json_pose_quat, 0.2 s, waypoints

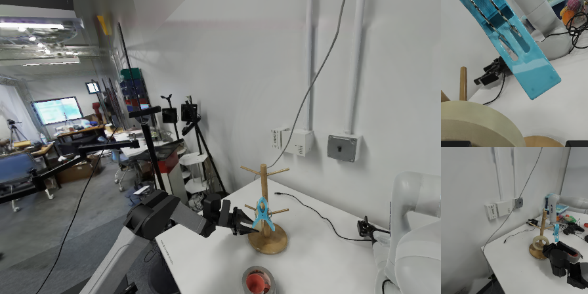R 597 25 82, 61 -79 -7, -71 -50 -50, 18. Camera 213 -386 641, 51 79 -33, 81 -58 -13
{"arm": {"position": [0.597, 0.025, 0.082], "rotation": [0.131, 0.549, -0.483, 0.670], "gripper": 0.018}}

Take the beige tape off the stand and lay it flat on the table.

{"arm": {"position": [0.586, 0.040, 0.109], "rotation": [0.120, 0.545, -0.474, 0.681], "gripper": 0.000}}
